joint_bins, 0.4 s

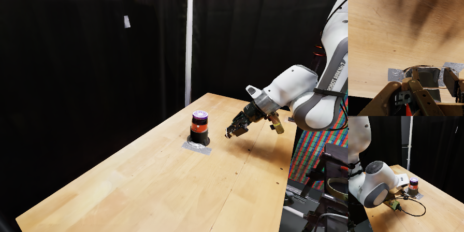R joints -16 26 12 -147 -23 208 -4, 553 60 64, 54 21 -81, -37 93 0, 41. Camera 350 671 473, 56 -68 -48, -77 -63 0

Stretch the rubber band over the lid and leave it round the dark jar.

128 128 128 128 128 128 128 119
